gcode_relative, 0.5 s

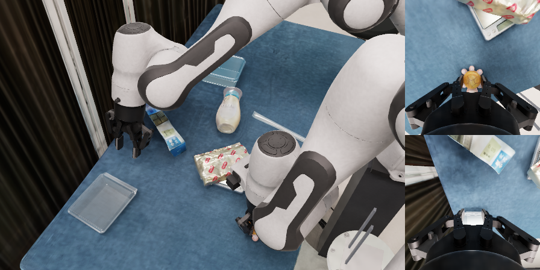R 671 86 102, 4 29 -96, -99 14 0, 45. L 299 118 24, 0 0 -100, -50 -87 0, 43. Camera 244 584 942, 25 -57 -78, -92 -40 0

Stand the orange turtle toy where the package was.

T1 G91 G1 X-1.8 Y11.7 Z-14.6 A0.0 B0.0 C0.5 S55.3
T2 G91 G1 X-0.3 Y0.4 Z0.1 A0.0 B0.0 C0.0 S66.7
